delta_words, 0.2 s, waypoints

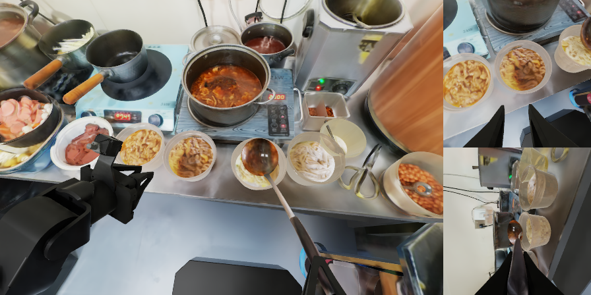R 147 374 -40, 14 27 95, 8 96 -28, 12. L -172 364 119, 31 71 63, 90 0 -43, 27. Camera 552, -3 90 43, 100 4 0

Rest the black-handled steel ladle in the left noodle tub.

R down 3 near 1 tipaway 0 close 12 L right 0 tipaway 0 open 1
